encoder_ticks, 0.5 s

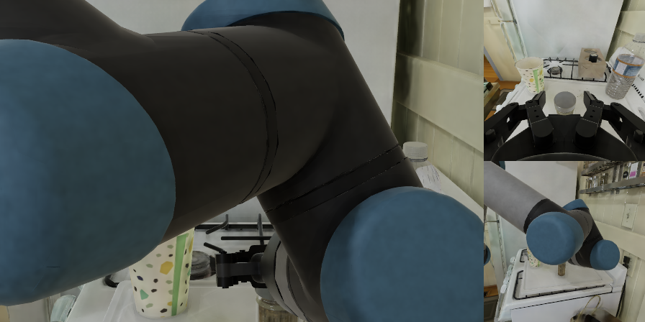R joints -227 -69 96 -60 -47 -156, 497 -94 194, 8 91 -40, 100 -9 0, 64. Camera 347 -569 429, 22 94 -27, 97 -23 0
-538,1265,3139,1360,1509,275,64

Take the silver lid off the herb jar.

-517,1269,3187,1297,1526,291,64
